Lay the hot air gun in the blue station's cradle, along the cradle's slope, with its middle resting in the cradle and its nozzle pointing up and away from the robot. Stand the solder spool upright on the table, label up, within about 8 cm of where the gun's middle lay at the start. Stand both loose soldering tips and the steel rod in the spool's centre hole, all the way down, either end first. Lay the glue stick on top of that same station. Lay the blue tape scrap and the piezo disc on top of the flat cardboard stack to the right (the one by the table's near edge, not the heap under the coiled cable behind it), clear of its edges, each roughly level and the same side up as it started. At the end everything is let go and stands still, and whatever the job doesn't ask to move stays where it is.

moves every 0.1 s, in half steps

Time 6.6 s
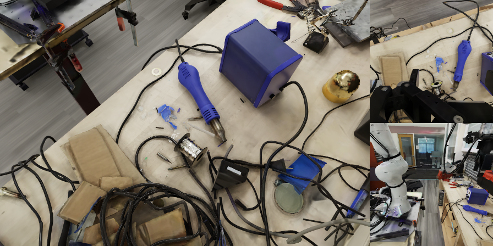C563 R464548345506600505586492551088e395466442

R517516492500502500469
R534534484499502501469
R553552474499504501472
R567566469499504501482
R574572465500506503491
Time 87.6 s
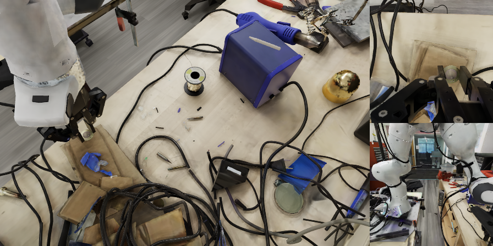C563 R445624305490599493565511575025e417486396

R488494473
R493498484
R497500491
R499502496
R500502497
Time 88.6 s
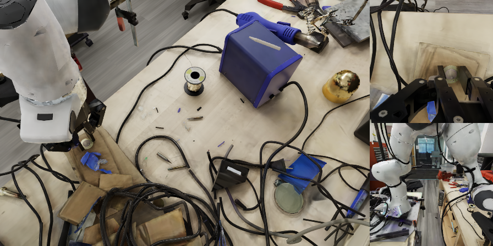C563 R444630303489599495565511575025e418490391

R502486493
R502484493
R502484493
R502484493
R500486494
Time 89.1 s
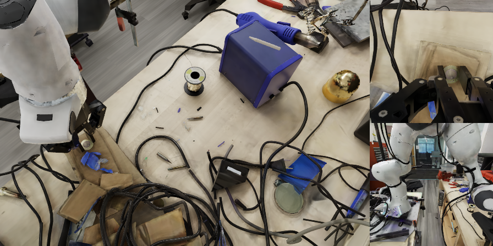C563 R444630302489599494565511575025e418490391

R500488497
R499490501
R501492504
R503492506
R501494507
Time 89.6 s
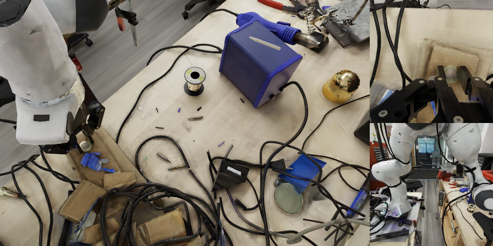C563 R444628301490599493565512575025e418490391

R501496507
R500498508
R498500510
R497500508
R497500508
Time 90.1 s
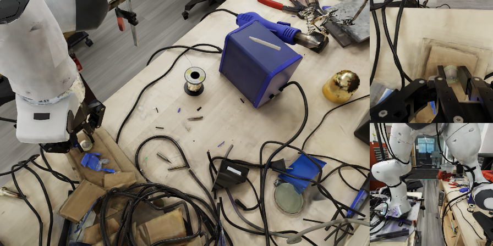C563 R444628301490599493565512575025e418490392

R498500504
hold
hold
hold
hold
R500500500500500500514
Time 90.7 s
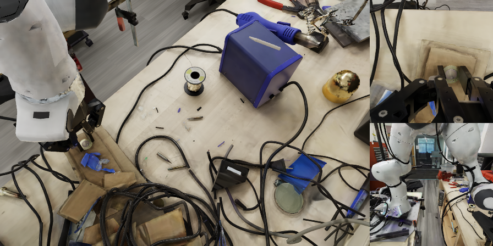C563 R444628302490599493566512575025e418489392

R500500500500500500511
R500500500500500500511
R500500500500500500505
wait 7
R500482500
R500462500
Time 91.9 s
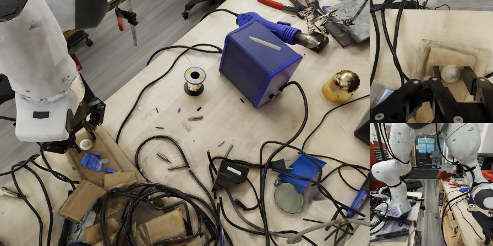C563 R444628302490599493566512575036e418489392

R527446499503498497500
R555436497504496496500
R584452495507494493493
R599474491507494490493
R599494488507494490495
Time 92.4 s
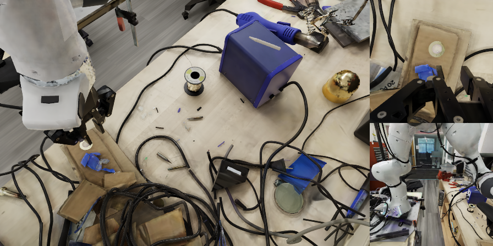C563 R454618302492600494563510577029e418487395

R602512485507494490500
R607524481509494492500
R605530477509496492500
R605542477509496492500
R598550475509498492500
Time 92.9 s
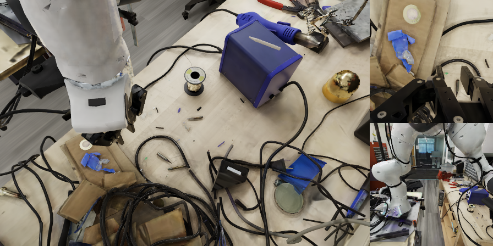C563 R470618302496600497560505580029e422491393

R590554478509498492500
R571548479507500493500
R556548480506500494500
R544548483506500494500
R539546485504500496500
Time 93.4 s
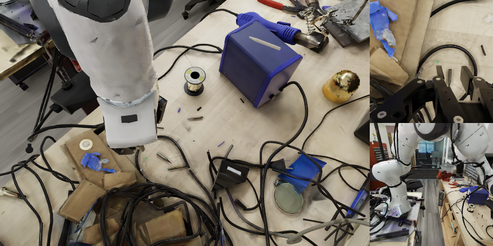C563 R478625301498600499559503581029e426497388

R536544485504502496500
R534540487
R534538487
R533536488
R531536487
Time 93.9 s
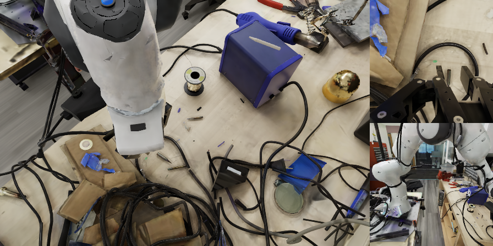C563 R480629301497600500559502581029e427500386

R531534487503500494500
R529530487
R526524486
R524520488
R524518488
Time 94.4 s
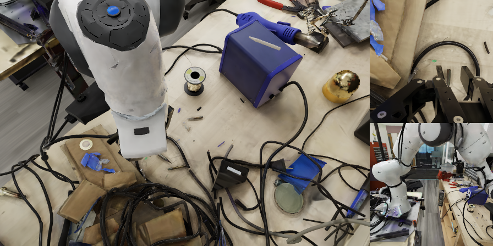C563 R481630300498600500559501581029e428501385

R523518489
R523518489
R519518491
R513514493
R506508494
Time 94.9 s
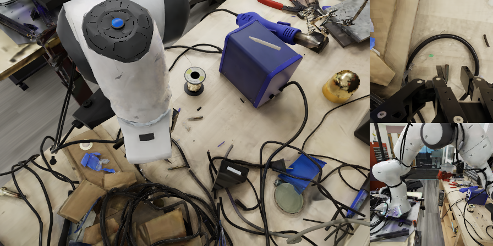C563 R484632300500600501560499580029e429504384

R500502494
R496496496
R496494498
R496496501
R496496504
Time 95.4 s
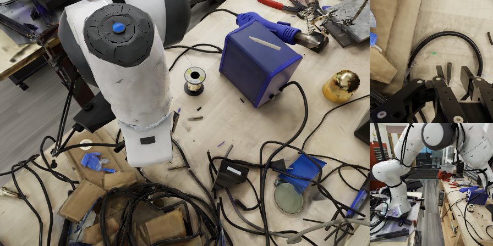C563 R484633298500600501559499581029e429505384

R497496506
R497496506
R497496506
R497496506
R497496506
R497496506
R497496506
R497498506
R497498506
R497498506
R496498504
R497500503
hold
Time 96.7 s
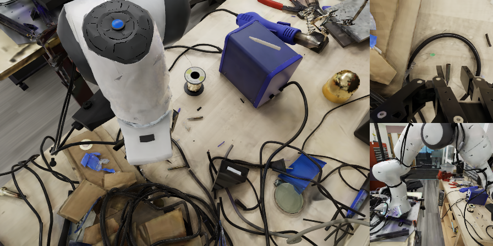C563 R484633299500600501559499581029e429504384

hold
hold
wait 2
R501510499497498500488
R503518497497496500488
R503524497497496500490
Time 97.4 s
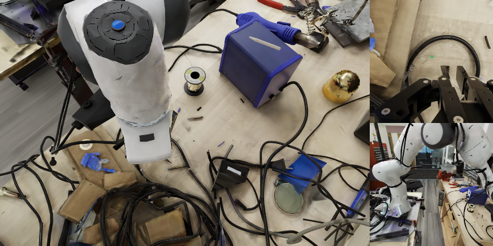C563 R484633300500600501559499581017e429504384

R503524494
R504526490
R505530487
R506532486
R506530486
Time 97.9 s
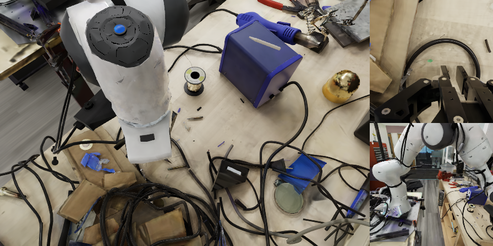C563 R483635301499600502559499581017e430505384

R506526486
R507522485
R507520485
R507520485
R507522485
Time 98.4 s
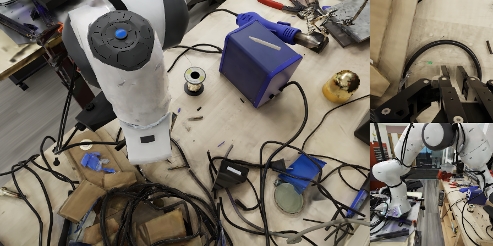C563 R483637301499600502559499581017e430505383

R507520485
R507518485
R507518485
R507516485
R507516485
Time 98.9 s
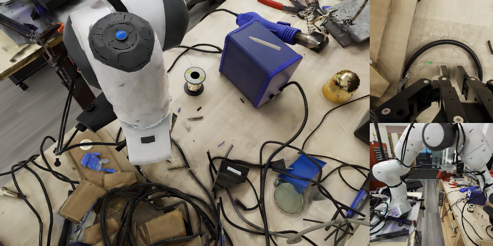C563 R483637301500600501558499581017e430506383

R506516486
R505512487
R503506489
R502502490
R502502493
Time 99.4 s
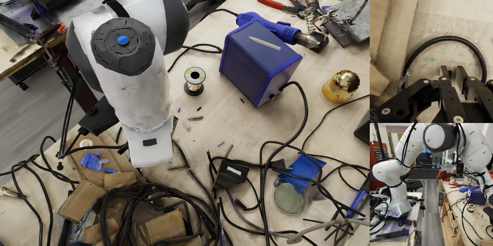C563 R484639299500600500558500582017e430507383

R499502496
R499502496
hold
R499502499501498501482
R499502499501500501482
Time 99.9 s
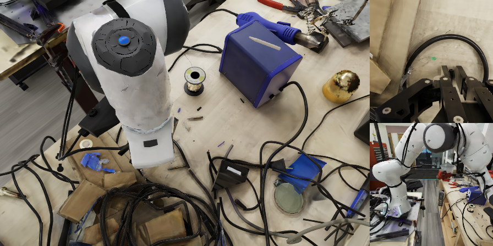C563 R484639299500600499557500582015e431507382

R499502501501500501485
R497502503501500501494
R497502506
R497502506503500500495
R497502506503500500494
R497502506503500500494
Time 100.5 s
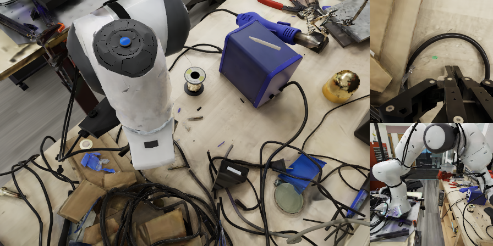C563 R484639298500600499557501582005e431508382

R497502506
R498502504
R498502504
R498502504
R498480504
R500460503
R504436510507506502494
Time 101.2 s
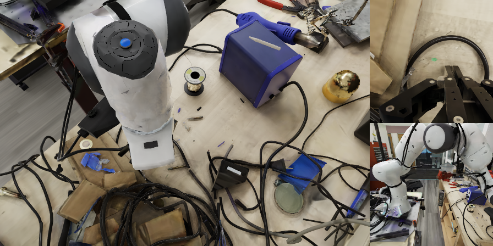C563 R483638299499600501557500582005e431508382

R508412514513512502494
R514406520521522502494
R521408525528532503494
R525420529534538504494
R529432528535542502494
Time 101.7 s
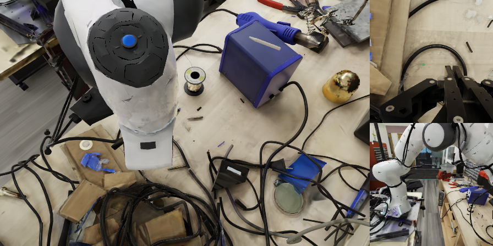C563 R483628303494599516566492575005e430506383

R535444525535542502494
R538454522535544502494
R540460525534546501494
R545462527533548499494
R547462532531550498494
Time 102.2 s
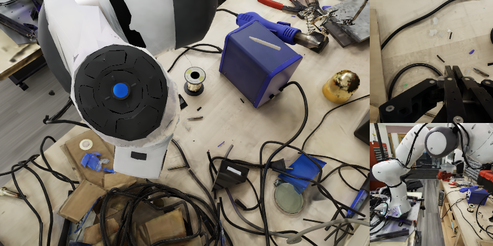C563 R486620312497591541584480550005e430512380

R549460534530550499494
R550460541528550501494
R551462545530550502494
R553466552530550505494
R551468556530552505494
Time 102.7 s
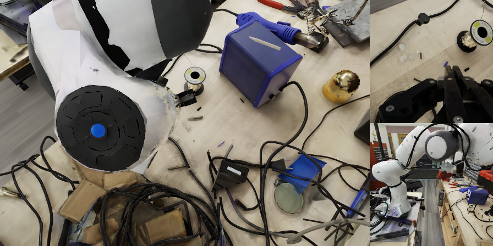C563 R491616321509581557595476520005e429515378

R550472558534548506494
R545474559538546508494
R541476558542542507494
R540476556542540507494
R540476550547536505494
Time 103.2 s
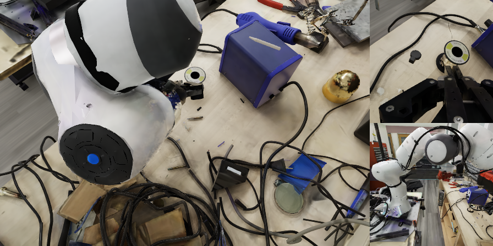C563 R497614332520566572598480491005e428517376

R540476548547534505494
R540474542548532504494
R542476538549532503494
R542476535547534503494
R542478532542532504494
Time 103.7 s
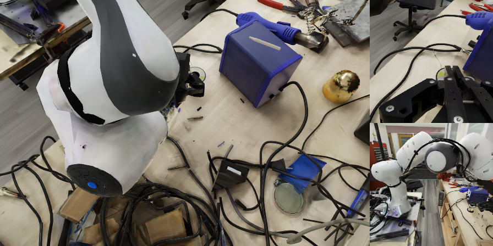C563 R501613342532543584595488470005e426523372

R536480523532528505494
R532482525527524505494
R528484523520520506494
R526484522517518506494
R524486519514518506494
